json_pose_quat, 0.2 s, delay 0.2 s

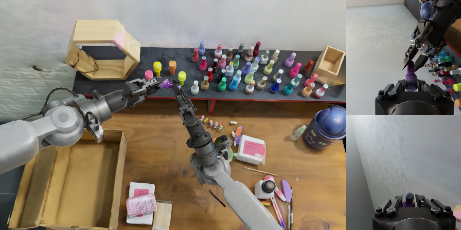R 531 -9 412, 59 43 68, 75 0 -66, 30. L 537 28 415, 55 -81 -18, 0 21 -98, 28. Camera 109 -12 1076, 44 1 -90, 2 -100 0
{"right": {"position": [0.531, -0.009, 0.412], "rotation": [0.700, -0.388, 0.096, -0.591], "gripper": 0.030}, "left": {"position": [0.537, 0.028, 0.415], "rotation": [0.224, -0.181, 0.747, -0.600], "gripper": 0.028}}

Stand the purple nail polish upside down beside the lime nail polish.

{"right": {"position": [0.532, -0.012, 0.414], "rotation": [0.700, -0.389, 0.097, -0.592], "gripper": 0.050}, "left": {"position": [0.538, 0.030, 0.417], "rotation": [0.224, -0.181, 0.746, -0.600], "gripper": 0.000}}
